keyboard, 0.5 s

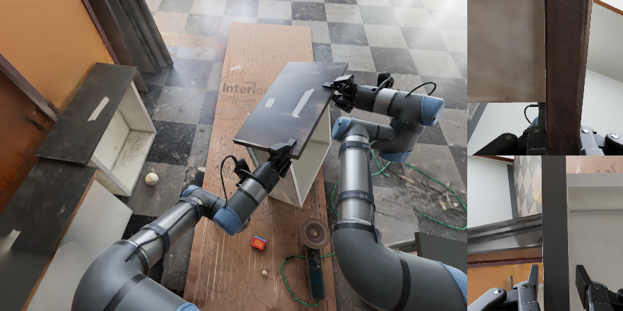R 330 601 609, -63 40 67, 35 91 -22, 39. L 179 606 382, 65 -7 76, -33 -92 20, 22. Camera 1091, 0 87 50, 100 0 0

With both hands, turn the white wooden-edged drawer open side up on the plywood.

R> a4 f2 s3 q1 j1 x1 L> x22
